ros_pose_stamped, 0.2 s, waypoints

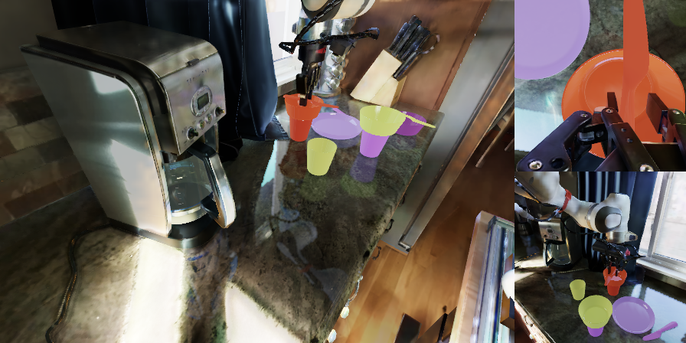R 643 -119 139, -1 0 -100, -19 98 0, 35. Camera 270 537 428, 52 -60 -61, -75 -66 1
pose: {position: {x: 0.6425, y: -0.1192, z: 0.1389}, orientation: {x: 0.094, y: -0.996, z: -0.001, w: 0.005}}
gripper: {position: 0.0353}

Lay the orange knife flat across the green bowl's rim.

pose: {position: {x: 0.6500, y: -0.1207, z: 0.1348}, orientation: {x: 0.103, y: -0.995, z: 0.000, w: -0.001}}
gripper: {position: 0.0000}
